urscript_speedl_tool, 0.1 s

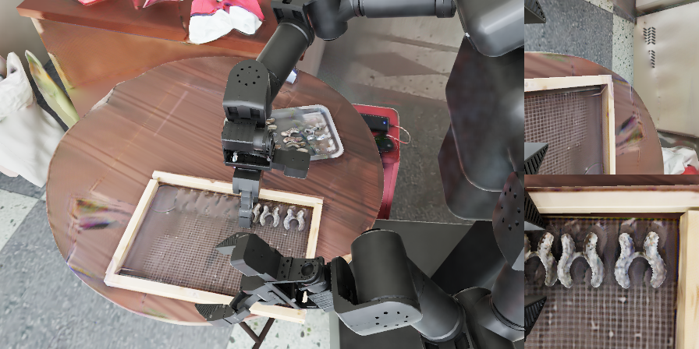R -29 833 527, -1 100 0, -17 0 -99, 67. L -107 713 308, -78 59 21, 25 -2 97, 108. Camera 846, 0 79 61, 100 0 0

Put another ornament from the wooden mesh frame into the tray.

speedl(in_tool([0.004, -0.001, 0.003, 0.00, 0.00, 0.00]), a=5) # right
rq_move(96) # right
speedl(in_tool([0.000, 0.000, 0.000, 0.00, 0.00, 0.00]), a=5) # left
rq_move(0) # left
